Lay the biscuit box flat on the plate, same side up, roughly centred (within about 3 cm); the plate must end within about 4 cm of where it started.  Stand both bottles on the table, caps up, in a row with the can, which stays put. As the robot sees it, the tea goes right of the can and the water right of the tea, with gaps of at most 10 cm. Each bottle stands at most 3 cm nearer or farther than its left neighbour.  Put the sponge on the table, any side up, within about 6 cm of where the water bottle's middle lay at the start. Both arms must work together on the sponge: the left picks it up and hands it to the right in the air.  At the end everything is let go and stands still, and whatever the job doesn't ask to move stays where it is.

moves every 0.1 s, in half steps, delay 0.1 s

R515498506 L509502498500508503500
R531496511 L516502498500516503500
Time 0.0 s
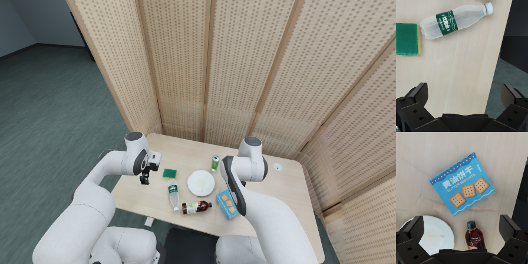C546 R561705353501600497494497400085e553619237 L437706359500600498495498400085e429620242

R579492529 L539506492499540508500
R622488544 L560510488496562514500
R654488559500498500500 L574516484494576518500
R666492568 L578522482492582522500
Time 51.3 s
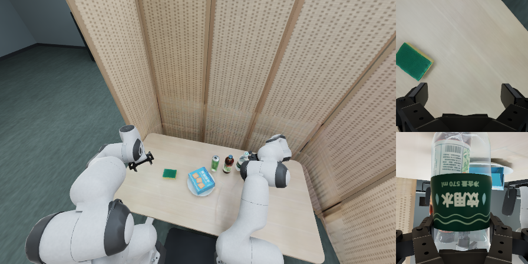C546 R584746411404525490512508401052e582666344 L420718380502600496416500446085e435612271

R512558503482498496490
R511544501483500495490
R508536501485500497490
R507528499483500498490
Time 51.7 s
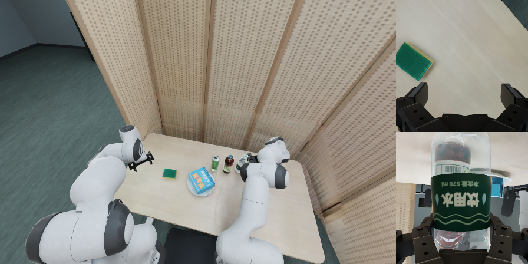C546 R585752412404525490512507401052e584671346 L420718380502600496416500446085e435612271

R506524498483500498490
R506522498483500498490
R506522498483500498490
R505522496483500498490
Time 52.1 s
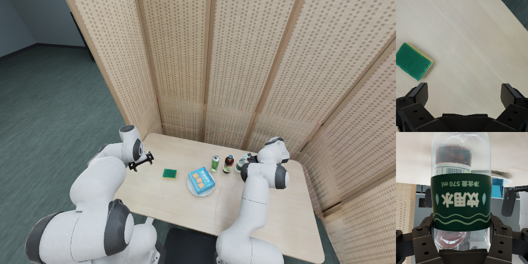C546 R585753412404525490512507401052e584672346 L420718380502600496416500446085e435612271

R506522495483500498490
R505520496485500497490
R505514496489498499490
R502508496492498499490
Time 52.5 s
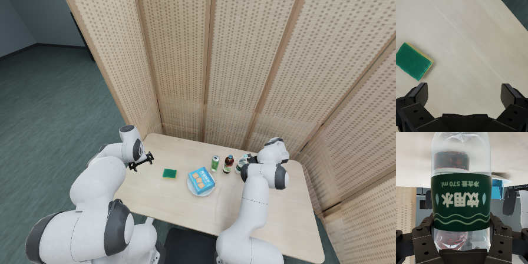C546 R585754412404525489512502401052e585674346 L420718380502600496416500446085e435612271

R502508493
R502508493
R502506493
R502506493
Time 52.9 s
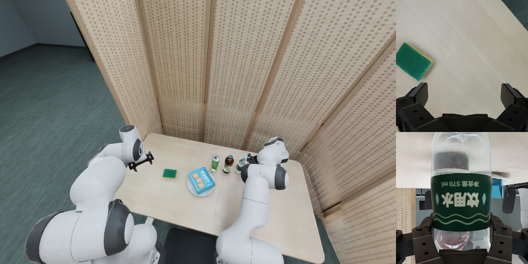C546 R585755413404525488512500401052e585675346 L420718380502600496416500446085e435612271

R502506493
R502506493
R501506494
R501506494
R500504497 L505514506502492499500
R499502498 L511526511500484497500
R499502498499500498533 L529566530498464491500
R499502498500500497533 L546600548496448485500
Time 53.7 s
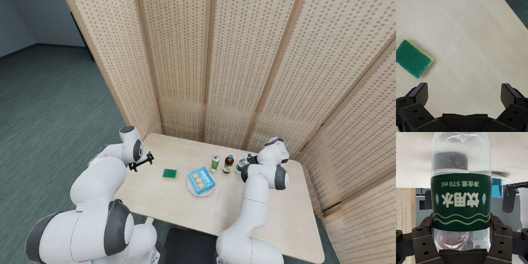C546 R586755412404525488512500401052e586675346 L421719380502600498419500441085e435611273

R508498501500500497533 L562630566494434479500
R518496504502500499525 L571648574491430476500
R546484510502500499513 L572654578487426474500
R570474514 L572650581486426473500
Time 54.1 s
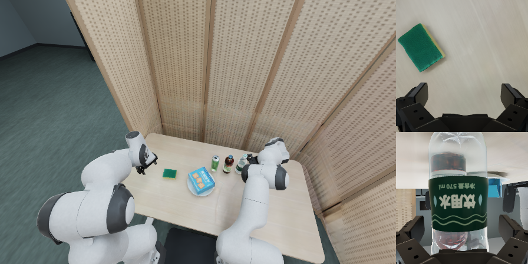C546 R587755412404525488512498401084e587676346 L427735387508600499442504419085e433612286

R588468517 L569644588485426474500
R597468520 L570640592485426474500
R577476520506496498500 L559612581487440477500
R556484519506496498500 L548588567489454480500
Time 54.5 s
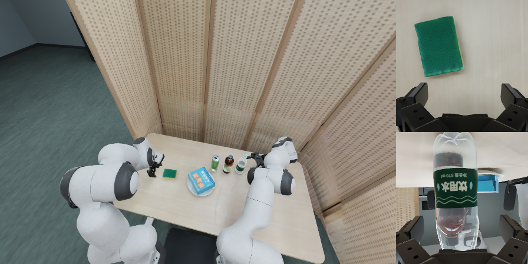C546 R600750412404525489511497401085e595681343 L436755395518598498475503403085e429617307

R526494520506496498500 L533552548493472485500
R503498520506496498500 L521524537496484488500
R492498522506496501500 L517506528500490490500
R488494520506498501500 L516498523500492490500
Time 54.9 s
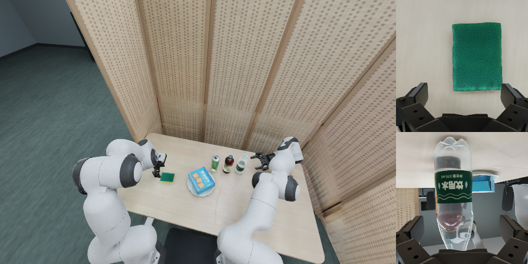C546 R606749412404525488512497401085e601687340 L439764400522598497488500401085e427622318

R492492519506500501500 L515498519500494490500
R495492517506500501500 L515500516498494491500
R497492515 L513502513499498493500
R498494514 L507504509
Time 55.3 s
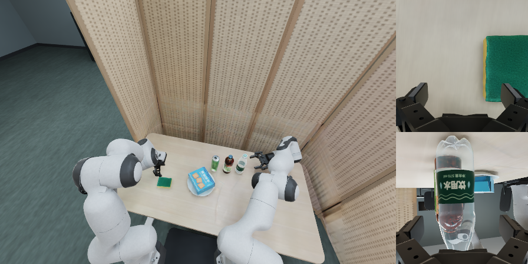C546 R605749413404525487513498401085e601689340 L440764402524597498491501400085e427622319

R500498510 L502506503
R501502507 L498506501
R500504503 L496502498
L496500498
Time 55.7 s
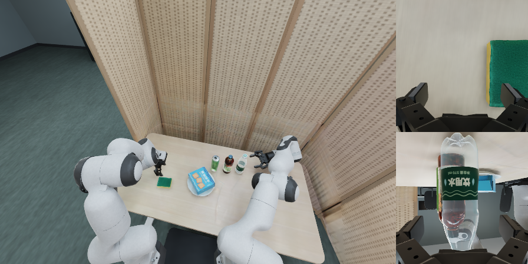C546 R605748414404525487513499401085e601689340 L441764403526597498492500400085e427623320

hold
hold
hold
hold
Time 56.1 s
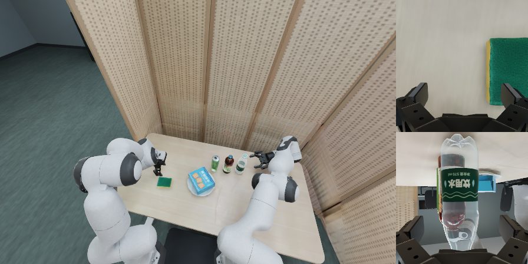C546 R605749415404525487513499401085e602690339 L441764403526597498491500400085e426623320

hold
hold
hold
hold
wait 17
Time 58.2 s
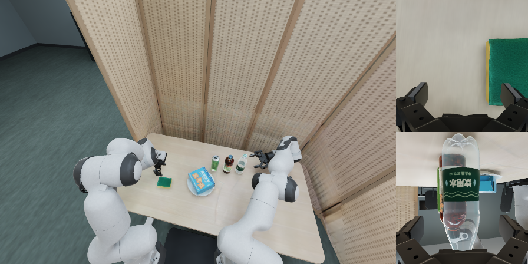C546 R605749415404525488513499401085e601690340 L441764402526597498491500400085e426623320

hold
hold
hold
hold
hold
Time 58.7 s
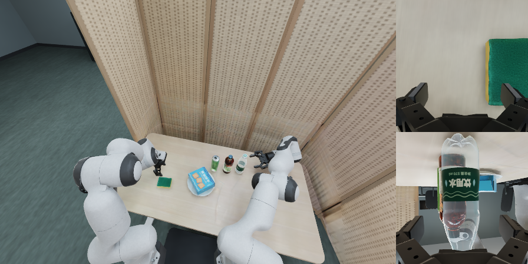C546 R605749415404525488512499401085e601689340 L441764402526597498491500400085e426623320

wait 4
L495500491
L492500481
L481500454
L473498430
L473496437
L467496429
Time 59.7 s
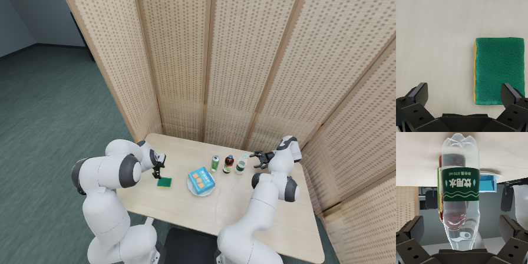C546 R605749415404525488512499401085e601689340 L440765396527596496491498400085e427621317

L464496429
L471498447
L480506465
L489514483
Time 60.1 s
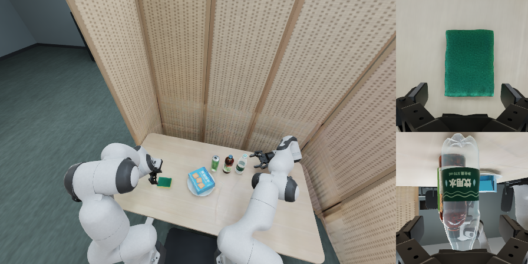C546 R605749415404525488512499401085e601689340 L436765386527596496491498400085e427618311

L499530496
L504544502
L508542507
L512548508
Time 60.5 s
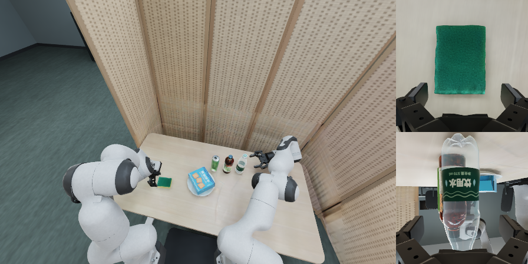C546 R605749415404525488512499401085e601689340 L435767383526596497492499400085e427618311

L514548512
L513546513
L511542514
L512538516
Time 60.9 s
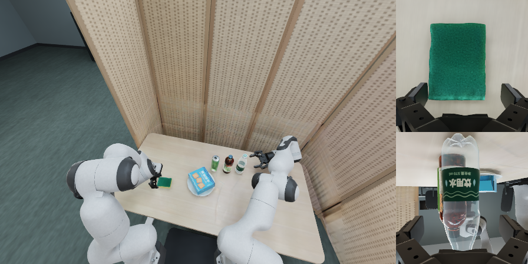C546 R605749415404525488512499401085e601689340 L436771382526596497492499400085e426620314

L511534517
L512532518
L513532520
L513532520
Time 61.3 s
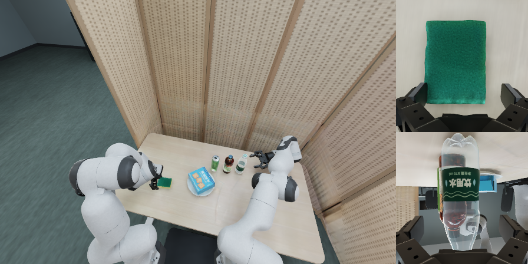C546 R605749415404525488512499401085e601689340 L436774382526597497492499400085e426621317

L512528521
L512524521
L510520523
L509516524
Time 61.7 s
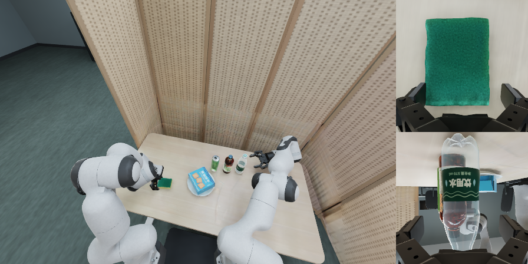C546 R605749415404525488512499401085e601689340 L437776382526597497492499400085e426622318

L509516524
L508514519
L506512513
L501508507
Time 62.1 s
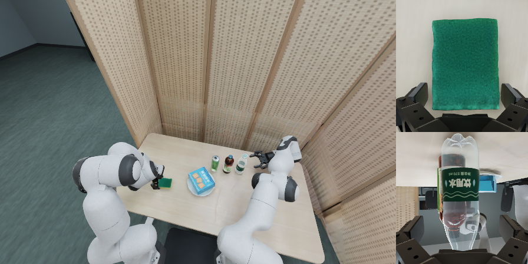C546 R605749415404525488513499401085e601689340 L438777384526597498491500400085e425623320

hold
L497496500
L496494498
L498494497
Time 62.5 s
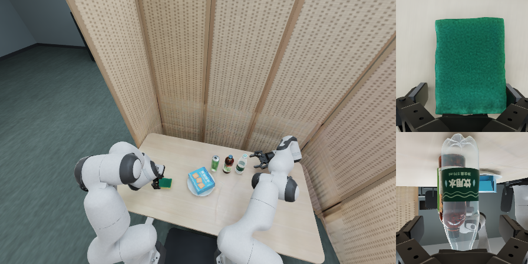C546 R605749415404525488513499401085e601689340 L438779385526597498491500400085e425624322

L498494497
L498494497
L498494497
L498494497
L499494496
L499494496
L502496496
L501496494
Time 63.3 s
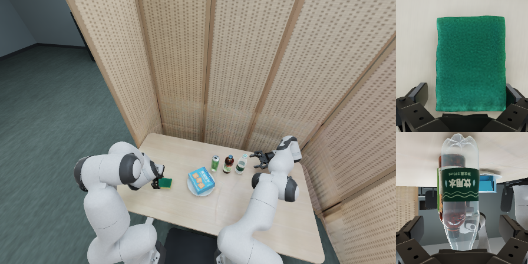C546 R605749415404525488513499401085e601689340 L438778385526597498491500400085e425624322

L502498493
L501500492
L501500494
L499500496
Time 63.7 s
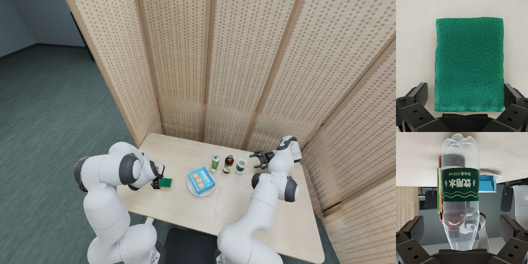C546 R605749415404525488513499401085e601689340 L438778385526597498491500400085e425624322

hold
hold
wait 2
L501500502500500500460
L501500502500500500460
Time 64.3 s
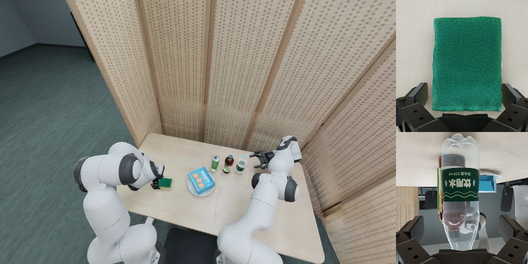C546 R605749415404525488513499401085e601689340 L438778384526597498491500400084e425624321

L501500502500500500460
L501500502500500500460
L502502499499500498460
L502502499499500498460
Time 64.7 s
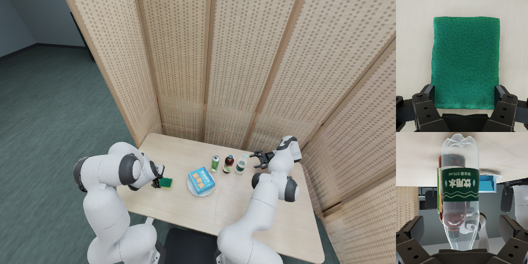C546 R605749415404525488513499401085e601689340 L438778385526597498491500400059e425624321

L502502499500500500460
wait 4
R500482500 L498490501
R499466498 L498480501
R489416496500500497500 L503446498500498500490
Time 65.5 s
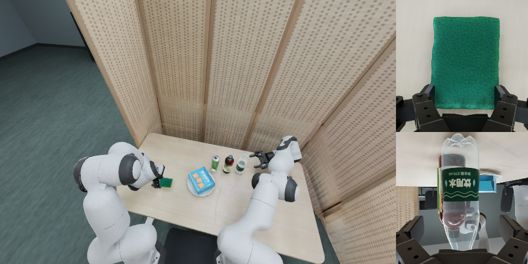C546 R605748415404525488513499401085e601688340 L438778384526597498491500400059e425623320

R480372491 L509416493498496501490
R459340484500500497500 L526394482498490501490
R441326478501502494500 L540382471500484503490
R416334467502502493500 L559386456499480506490
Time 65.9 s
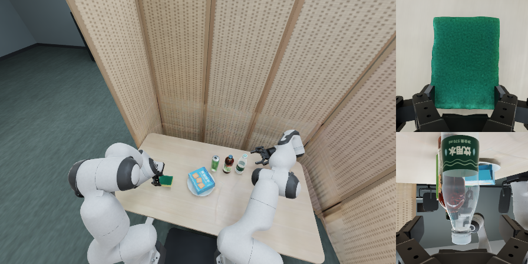C546 R603733415405529486515500401085e597676340 L440768385528596498494500400059e428619313

R395350458502504493500 L573394444499476506490
R372380451503506490500 L582402440499474506490
R357404445503506490500 L582406440500472503490
R344428438503506488500 L582408443500472503490
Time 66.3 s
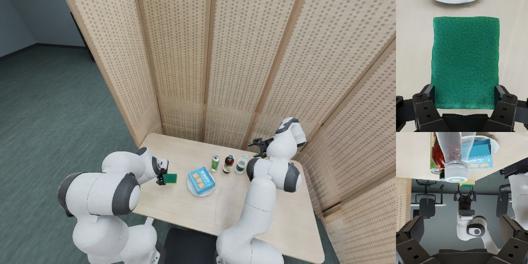C546 R590710411408536485517500401085e583650335 L451753379527596501505499400059e434613294

R334446432504504486500 L581406444501470502490
R330462428503504485500 L564422455501476502490
R329472426503504485500 L547440463501482502490
R331484425502506483500 L526464475501488502490
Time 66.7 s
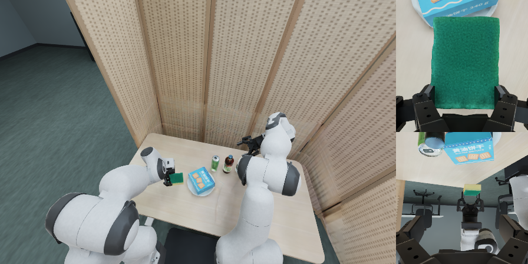C546 R568702404413546484519502402085e568630322 L462741372526596504517499401059e439612277

R331490425500506484500 L513482484500492500490
R334498425499506483500 L507494492500494500490
R334502425499506483500 L508498494
R336508425499506480500 L508496497
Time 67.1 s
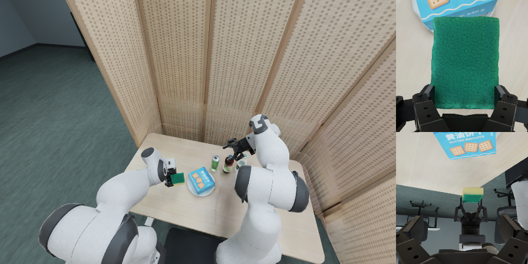C546 R543702396418555485520503402085e560618304 L464738370525597505519500402059e440612270

R339512429499506480500 L509496498
R342518429498504478500 L509494498
R346524431498504478500 L506494498
R354540435498506478500 L501494502
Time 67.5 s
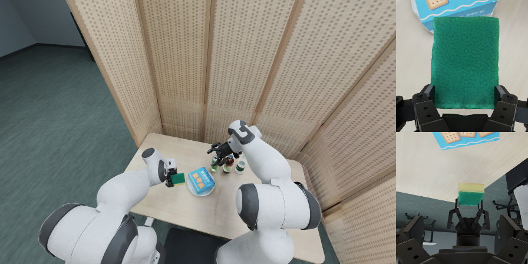C546 R518705387424564485522503403085e558613289 L465738370525597505521499402059e440612270

R359552438498506478500 L497496502
R374576444498506481500 L496498501
R386594450496506485500 L496500501
R420588466495510491500
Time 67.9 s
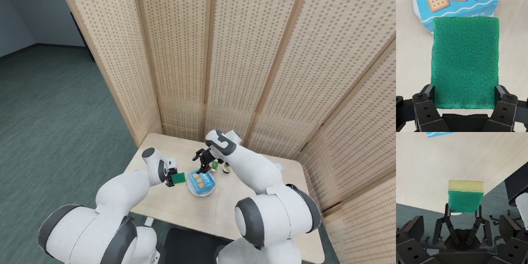C546 R497714378433573485525503403085e556612284 L465738370526596505521500402059e439612269

R451578483493512495500
R477552500492512499500
R489530511494512502500
R491514515495510504500
